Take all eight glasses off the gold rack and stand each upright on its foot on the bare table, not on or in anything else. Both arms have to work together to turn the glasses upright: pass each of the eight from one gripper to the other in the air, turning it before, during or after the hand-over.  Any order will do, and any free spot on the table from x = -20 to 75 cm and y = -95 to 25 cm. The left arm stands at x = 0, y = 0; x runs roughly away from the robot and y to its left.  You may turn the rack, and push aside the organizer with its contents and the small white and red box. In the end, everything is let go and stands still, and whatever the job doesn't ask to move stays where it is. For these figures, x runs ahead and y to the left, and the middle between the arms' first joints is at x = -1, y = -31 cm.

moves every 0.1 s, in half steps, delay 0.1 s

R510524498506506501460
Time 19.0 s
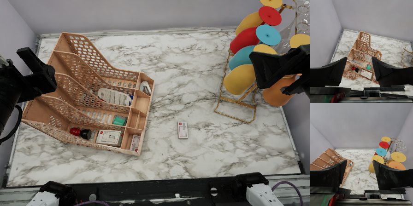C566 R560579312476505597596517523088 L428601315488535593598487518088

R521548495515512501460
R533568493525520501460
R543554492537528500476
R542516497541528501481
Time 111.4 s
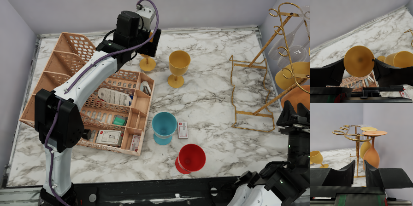C566 R602632307521482596598497478028 L493659386538551577590499456084

L500508500
L500496502
L500490502
L500492500
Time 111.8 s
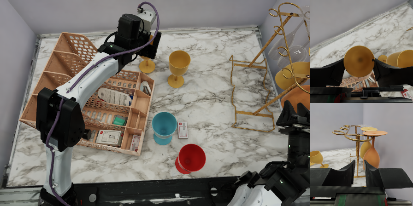C566 R602632307521482596598497478028 L493661386537552577590500456084

L500494500
L500494500
L500494500
L500494500
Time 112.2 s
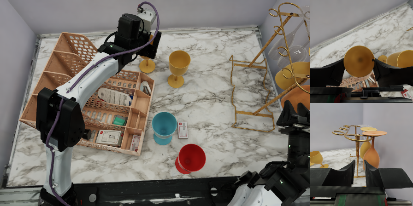C566 R602632307521482596597497478028 L493661386538552577590500456084

L500494500
L500494500
L500494500
R501502514497496503500 L498502500
R500500529495492505500 L498510500
R503500542492488508500 L498516500
R506500546492488508500 L500524500
R508494529497494503500 L500524498
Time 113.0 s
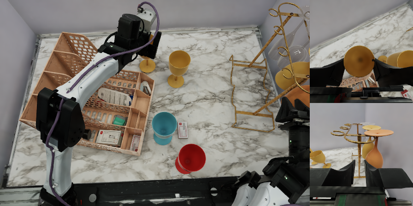C566 R601633311517488598599501483028 L493661386538552577590500456084

R506486525500494500500 L500518498
R501482522502494498500 L500512500
R500480527500492500500 L500510500
R500486520500494500500 L500512500
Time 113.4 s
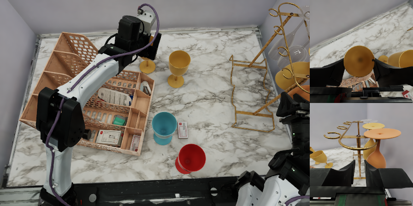C566 R602633316514492599599504487028 L493663386538552577590500456084

R503488516 L498512500
R501490514502496498500 L498512498
R502488518502494498500 L500510498
R502488520500494500500 L500506498
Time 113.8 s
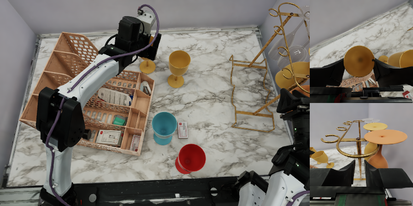C566 R602633318512494599599506489028 L493664386538552577590500456084

R500488520500494500500
R497488513502494498500
R497488507503496497500
R498490502505498497500
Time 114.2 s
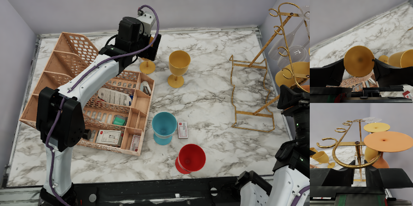C566 R603632321510496599599508491028 L493664386538552577590500456084

R498490500505498497500
R498490500505498497500
R498492500
R498496500
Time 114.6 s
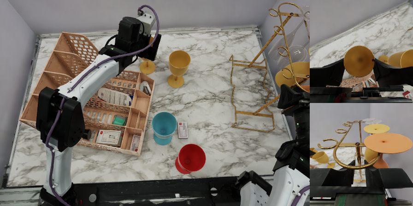C566 R603631321509495599599507491028 L493664386538552577590500456084

hold
hold
R498506500
R498510500
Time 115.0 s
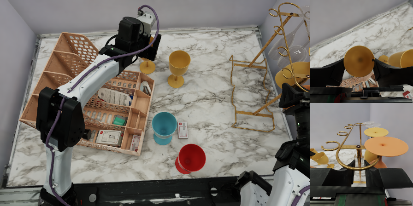C566 R603630321509492599599505491028 L493664386538552577590500456084

R500510500
R500510498
R500508498
R498508498
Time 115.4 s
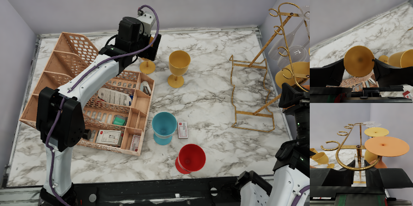C566 R603630321509492599600505492028 L493664386538552577590500456084

R498508500
R498508500
R500508500498500500472 L500502500500500500514
R502508498498500500472
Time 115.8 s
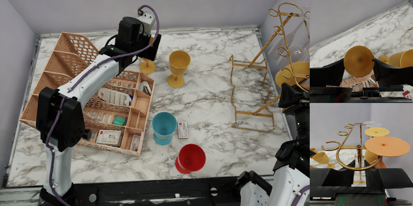C566 R602630321508493599600505492023 L493664386538552577590500456084

R502506498498500500482
R500506500498500500491
R498506500498500500491
R498506500498500500491
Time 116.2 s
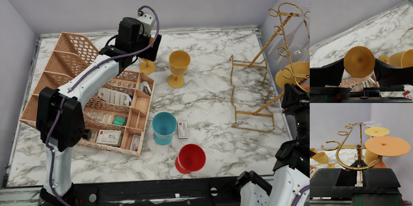C566 R602630321508493599600505492010 L493664386538552577590500456087

R500506500 L499472496
R502506500 L496446493
R492506502498504500491 L495418489
R480504504498508500491 L493386485
R479506505498508502491 L495382487
R470508511497514503491 L487380470504496491500
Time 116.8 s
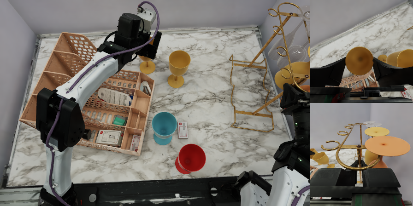C566 R601630321510492599599505491010 L493659385537553576590500456087

R466506514497518503491 L481382451502492483500
R468506513497516503491 L480392449500492482500
R468506513496520501491 L477398435499488469500
R472506512496526501491 L476410428500484461500
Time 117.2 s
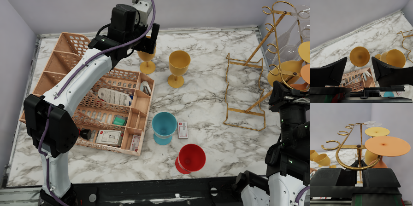C566 R594630324514492599599505487010 L491647381538550578591496458087

R479506509496524501491 L482442436497486466500
R480506511496526501491 L487428439499486459500
R482506512496530501491 L489412443504484454500
R486504511496526501491 L491426449503488460500
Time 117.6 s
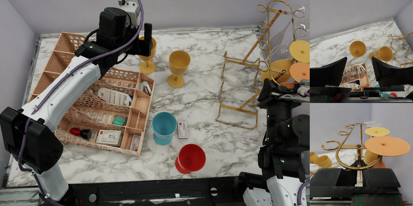C566 R587630326520492598598505480010 L488642371538548579592482466087

R485504516496528501491 L489416441505488456500
R485504518496530501491 L489406441506486452500
R487504515496528501491 L491428449503490458500
R482504518494528501491 L489422443503490456500
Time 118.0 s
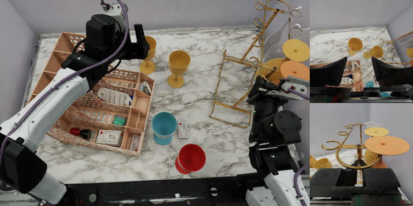C566 R582630328528491596596505472010 L485635362540542581590467473087

R480504519494530501491 L489418441504488452500
R485504516494526501491 L488436447501490459500
R480504521494526501491 L487428441501490457500
R480504521494528501491 L487420439502490452500
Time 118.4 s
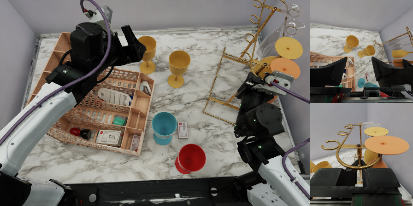C566 R577630332536491593593505464010 L483628354542536584585451479087

R482502518494524501491 L488440447499494459500
R476502522496526501491 L487436439499494457500
R475502524496526501491 L486430438500494453500
R478502519496524501491 L488448447498494462500
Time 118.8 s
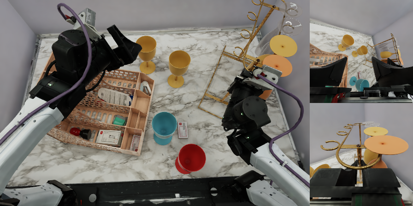C566 R572630335544492589590505456010 L481620346543529586575436483087

R475502524496524501491 L485440440499496457500
R473504525496524501491 L484434438498496453500
R476506520494520499491 L488452447497496460500
R478500519496520501491 L485444442497496458500
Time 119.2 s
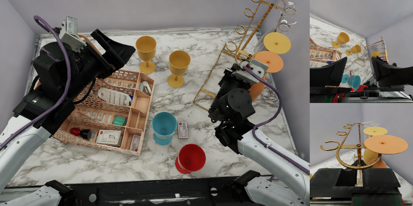C566 R568630339552492585585505448010 L478614337545521587563423487087

R481504517496518499491 L484440438496498454500
R484506512496514499491 L489456449496498462500
R489506507494512499491 L485450442495498458500
R494506501494508499491 L486448438494500456500
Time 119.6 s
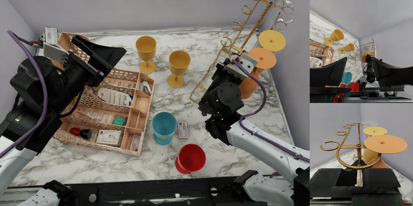C566 R565630342557492582582505443010 L475606329545513588548413489087

R496506501494506499491 L487464450492500463500
R496506501494506499491 L485458442491500461500
R496506501494506499491 L487458439491502459500
R496506501494506499491 L491474449488502466500
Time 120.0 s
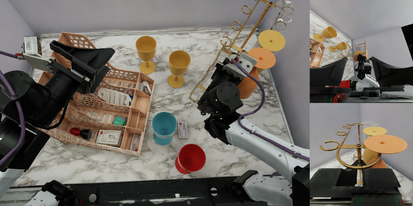C566 R565630343558492581581505442010 L472598321546505589531405489087

R498506498496504499491 L489476449489502468500
R500506498 L491480459487502470500
R502506498 L492488463486502474500
R502506498 L493492467487502476500
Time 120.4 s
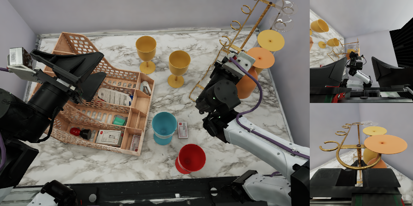C566 R564630343559493580580505441010 L470592313547498588514402490087

R502506498 L495498479488500484500
R502504498 L497504484489500486500
R502506498 L497504486492500490500
R502504498 L497506488492500490500
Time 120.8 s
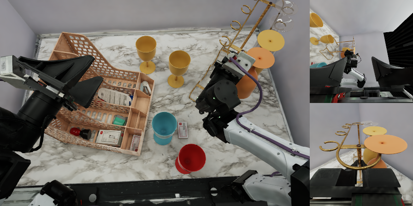C566 R564630343559493580580505441010 L469588308548494588504401491087

R502504498 L497504486492500490500
R502504498 L495500485492500490500
R502504498 L495498485492500490500
R502504498 L496502491492500493500
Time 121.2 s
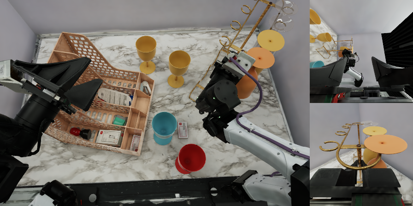C566 R564630343559493580580505441010 L468587306548493588499400492087

R502504498 L499506494493500497500
R502504498 L502508498494500499500
R502504498 L502508498
R502504498 L502508498
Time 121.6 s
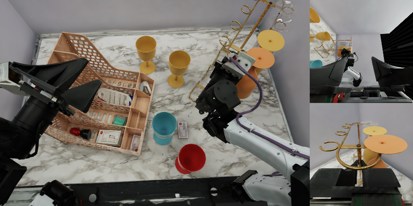C566 R564630343559493580580505441010 L468586305547493588497400493087

R502504500 L500506498
R502504500 L500506498
R502504500
R502504500
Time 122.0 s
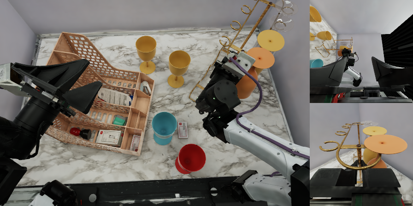C566 R564630343559493580580505441010 L468588305547495588497400495087

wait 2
L500496500
L500496500
L500496500
L500496500
L500496500
R500504500498500500517 L500496500
R500504500498500500517 L500496500
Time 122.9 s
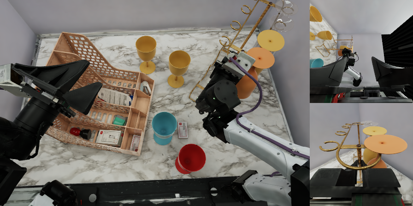C566 R564631343559493580580505441011 L468588305547495588497400496087

R500502500498500500516 L500496500
R491478506509494504500 L500496500
R490462508516492509500 L500496500
R490462508516492509500 L500496500
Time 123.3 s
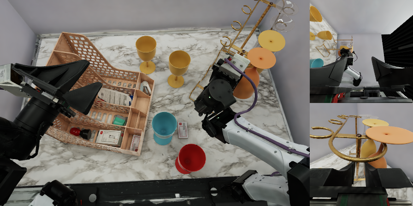C566 R566636341562497578578496438026 L468588305547495588497400496087

R492464508516492509500 L500496500
R477468489514484507500 L500496500
R465474471512478508500 L500496500
R452486451509470504500 L500496500
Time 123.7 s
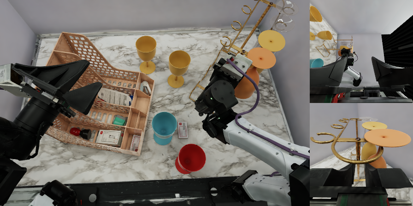C566 R564633341560495580580501440026 L468588305547495588497400496087

R452506439504468501500 L500496500
R473506436504466491500 L500496500
R494492436507466484500
R519474440514464479500
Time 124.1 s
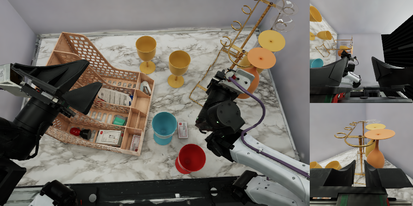C566 R558630331547492588588507454026 L468588305547495588497400496087

R531460446519462475500
R531466464519464473500
R527482484514468470500
R517502502507474468500
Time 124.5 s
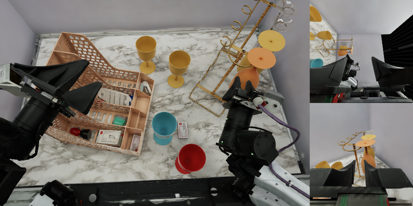C566 R565620320533476591594513469026 L468587305547495588497400496087

R499522513497476468500
R491528516494476473500
R491526516493478479500
R496526517495482485500
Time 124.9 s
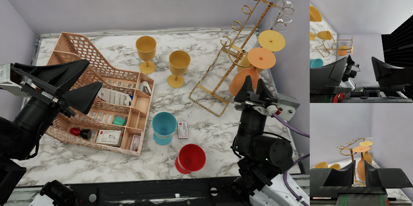C566 R570617319524468591597506476026 L468588305547495588497400496087

R496528517493484487500
R496530517493484489500
R502528516496484491500
R501528514496486493500
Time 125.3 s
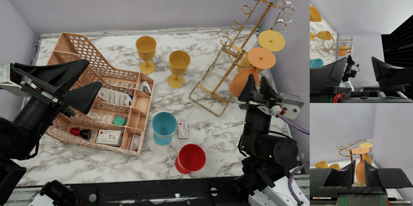C566 R572617320519465592598502481026 L468587305547495588497400495087

R495528513495488495500
R486528511493490495500
R488526509491492496500
R492528508491496496500
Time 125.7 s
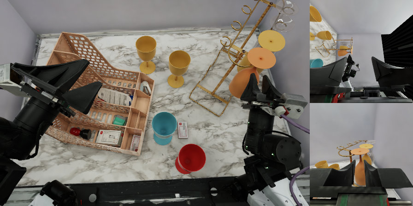C566 R572617321515464592599501484026 L468587305547495588497400495087

R496528509491498496500
R495524507493498497500
R499518506
R499510504
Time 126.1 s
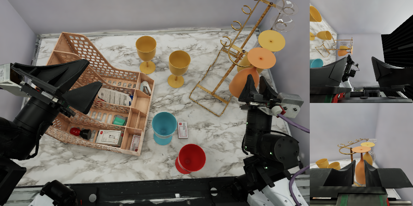C566 R571619321513466593599500486026 L468587305547495588497400495087

R500504502
hold
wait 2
R510502516496506499500
R515504531491508498500
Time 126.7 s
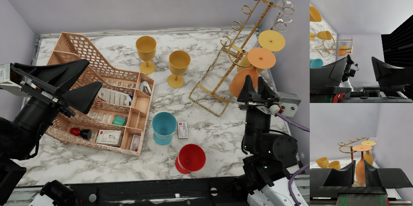C566 R571621322512467594599499487026 L468587305547495588497400495087

R515502531491508498500
R513484530498506498500
R507460523504504501500
R507446523509504502500
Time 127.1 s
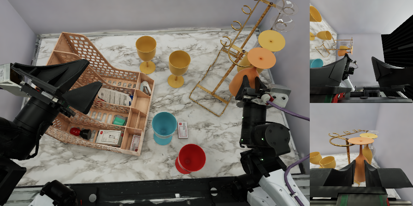C566 R573628327516478596598494482026 L468587305547495588497400495087

R506448517509504502500
R505450515511504502500
R505450513511504502500
R505452515509504502500
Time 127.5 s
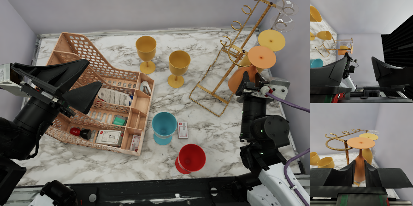C566 R574628330517480596598493481026 L468587305547495588497400495087

R508452517509504502500
R510456516506506501500
R509458512509506502500
R506458507509504502500
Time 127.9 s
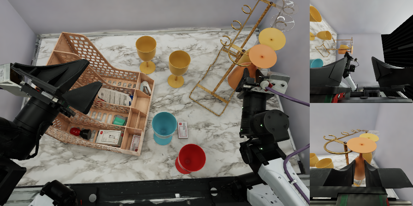C566 R574627333518481596598492480027 L468587305547495588497400495087

R507460503509504502500
R506460501509504502500
R506460501509504502500
R506460501509504502500
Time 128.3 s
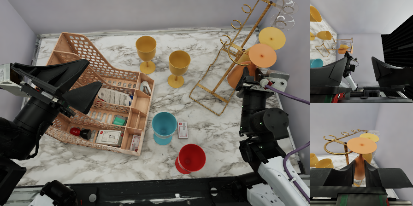C566 R574627334518481596598492480027 L468587305547495588497400495087

R506462501509504502500
R506474499506502501500
R505490497
R503498497
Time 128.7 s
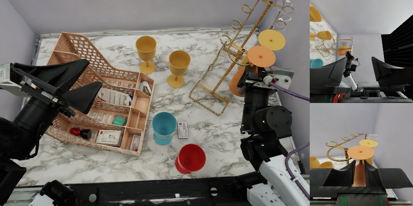C566 R574622334519478596598494479027 L468587305547495588497400495087

hold
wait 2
R503500503
R506498509500502500500
R504498509500502500474
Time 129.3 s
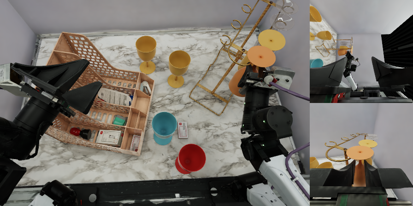C566 R575622334520478596597494479027 L468587305547495588497400495087

R502496508500502500474
R499494504500500500483
R500494502502500500490
R500496502502500500490
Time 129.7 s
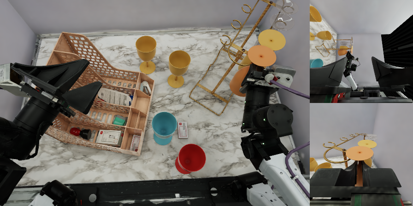C566 R575622335520478595597494478011 L468587305547495588497400495087

R498500502500500500490
hold
R500494500
R507492492504502501490
R513488485506504501490
R522486479508506500490
R529488475508508500490
R533492472508510500490
R531500475506510501490
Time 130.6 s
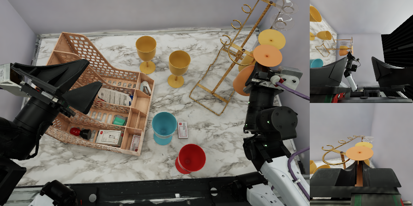C566 R578619333523475594597495475011 L468587305547495588497400495087

R544506468504514501490
R557502461507518503490
R539500454506512517490
R509510457503500530490
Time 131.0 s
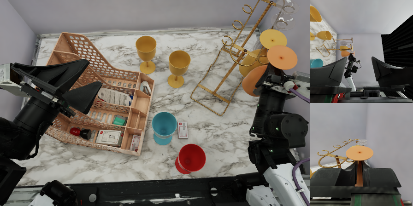C566 R585614328531469590594498467011 L468587305547495588497400495087

R477526468495488540490
R459528474492480547490
R447526483489478552490
R445514482492478555490
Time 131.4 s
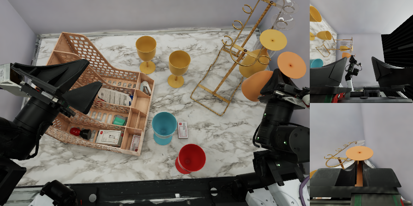C566 R584612321533471590594515470011 L468587305547495588497400495087

R439504483494480557490
R435504486494482557490
R428500491494484555490
R421496497494486555490
